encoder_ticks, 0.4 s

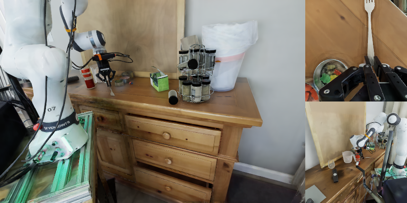R joints 48 17 20 -126 -20 116 -11, 209 392 26, 3 -43 -90, -100 -6 -1, 12. Camera 201 -579 352, 26 85 -46, 94 -33 -8
2591,2243,2278,616,1825,3373,1917,12

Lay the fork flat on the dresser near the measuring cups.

2588,2247,2282,623,1826,3371,1909,0
